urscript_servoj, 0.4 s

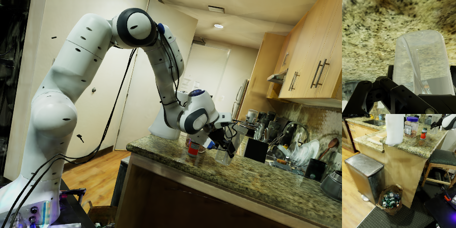R joints -11 15 -5 -126 -7 188 7, 699 -183 81, 71 -19 -68, 26 97 0, 82. Camera -211 -669 341, 71 69 -15, 70 -66 26
servoj([-0.1968, 0.2702, -0.0826, -2.1978, -0.1265, 3.2845, 0.1144])
rq_move(15)

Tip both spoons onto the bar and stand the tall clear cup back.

servoj([-0.1796, 0.0334, -0.0635, -2.3626, -0.1590, 3.0945, 0.1471])
rq_move(131)
